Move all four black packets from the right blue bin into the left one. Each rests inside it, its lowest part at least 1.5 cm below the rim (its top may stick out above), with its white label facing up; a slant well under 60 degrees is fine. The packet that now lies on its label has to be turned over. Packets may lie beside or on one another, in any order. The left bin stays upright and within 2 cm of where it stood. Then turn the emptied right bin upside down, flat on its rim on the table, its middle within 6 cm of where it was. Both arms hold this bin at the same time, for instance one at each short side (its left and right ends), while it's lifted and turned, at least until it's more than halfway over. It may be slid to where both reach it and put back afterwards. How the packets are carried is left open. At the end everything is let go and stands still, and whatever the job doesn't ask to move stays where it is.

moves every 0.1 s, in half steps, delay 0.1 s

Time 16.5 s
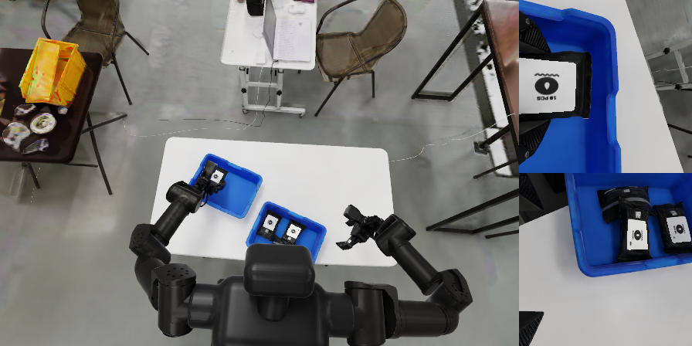C568 R592847314459591505550518585104e632738244 L450860385517581556591509459073e418760283

R510496501500484500500 L506570501
R507498505 L504546500
R503498504 L501518506500500500519
R504498502 L503504504500500500519
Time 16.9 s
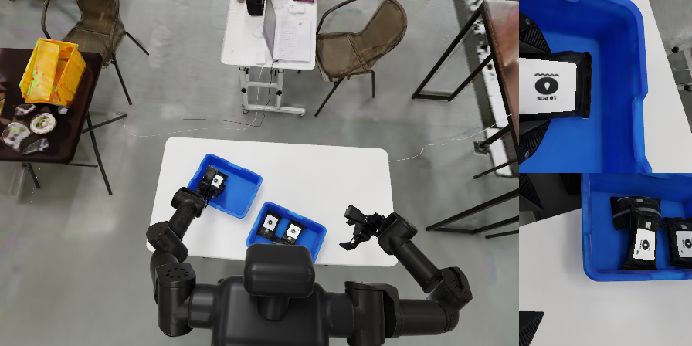C568 R593846314459591501541518589104e632737246 L449873385517582555591509459073e430763288

L503494506502500500516
L503496504500500500507
hold
L500498504
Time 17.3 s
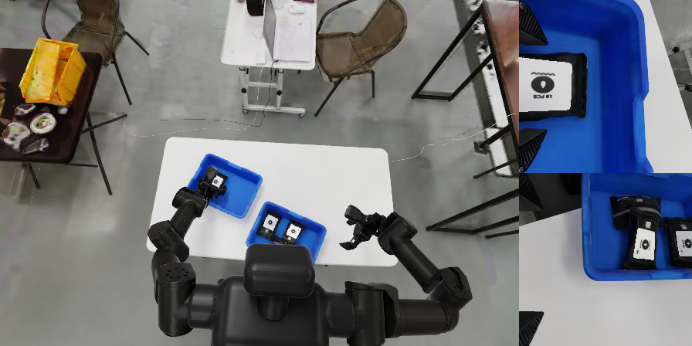C568 R593846314459591501541518589104e632737246 L449874385517582555591509459091e431763288

L504498502
hold
hold
hold
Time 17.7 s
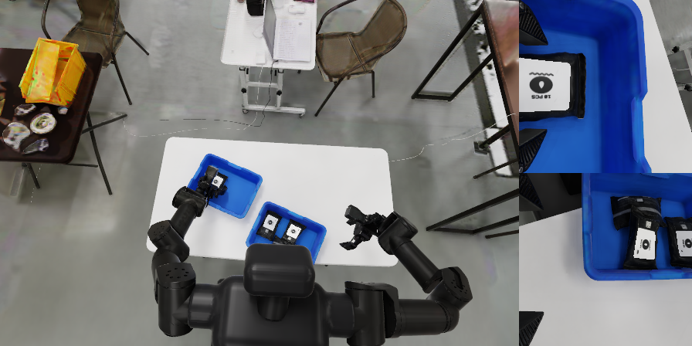C568 R594846314459591501541518589104e632737246 L450873385517582555591509459091e430763288

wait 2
L497472494
L492444485
L496412469502502498514
L510396453500502498514
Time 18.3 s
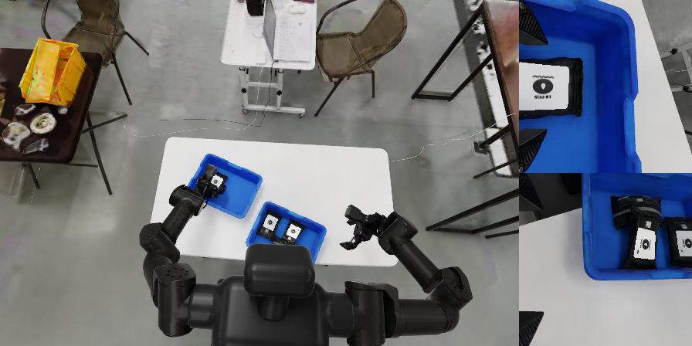C568 R594846314459591501541518589104e632737246 L449865383516582555591509460092e422762284

L550422436497504496511
L586456428495506493505
L609488419493506491500
L606498423493504491500e519532464
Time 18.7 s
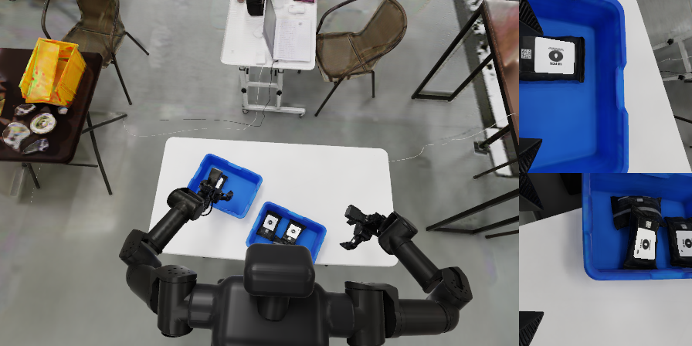C568 R594846314459591501541518589104e632737246 L461852371520583553590505458105e411760275

L613504421493504489500e529536465
L612502423493504489500
L611504421491504491500
L613502421493504491500
